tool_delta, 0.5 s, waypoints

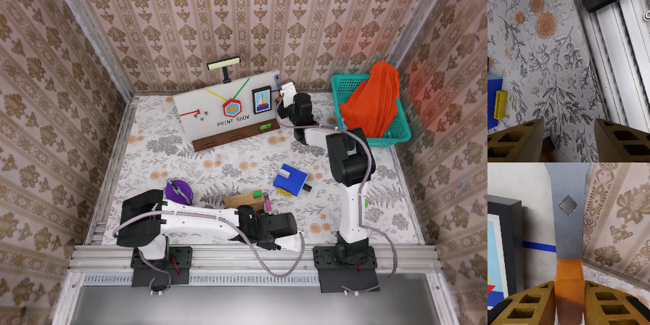R 134 809 752, -29 27 92, 92 -18 35, 18. L 94 857 229, 44 87 21, -26 35 -90, 38. Camera 949, -2 87 49, 100 3 0

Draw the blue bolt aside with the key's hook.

R490501499500495500486 L500500500500500500501
